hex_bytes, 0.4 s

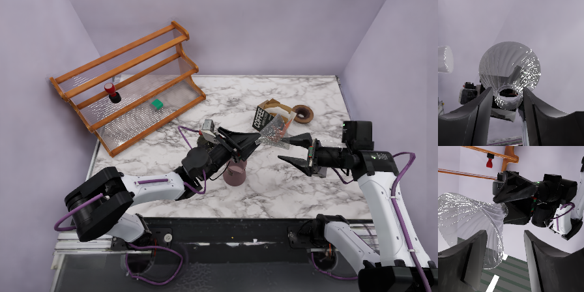R 191 581 316, -84 43 32, -24 23 -94, 49. L 110 581 353, 74 -17 65, -20 -98 -3, 38. Camera 852, 0 87 49, 100 0 0

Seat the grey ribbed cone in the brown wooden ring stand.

800800800800800800773800800800800800800FFF
